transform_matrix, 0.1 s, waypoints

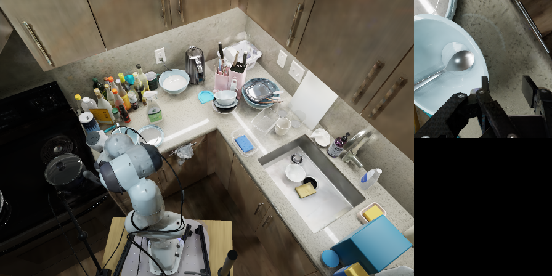R 460 303 270, 32 -2 -95, -94 11 -32, 45. Camera -315 -212 1604, 55 0 -83, 1 -100 1
matrix: -0.113 -0.941 0.320 0.460 -0.993 0.114 -0.015 0.303 -0.022 -0.320 -0.947 0.270; gripper: 0.045

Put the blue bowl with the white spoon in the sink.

matrix: -0.073 -0.926 0.371 0.476 -0.997 0.068 -0.027 0.312 0.000 -0.372 -0.928 0.269; gripper: 0.044
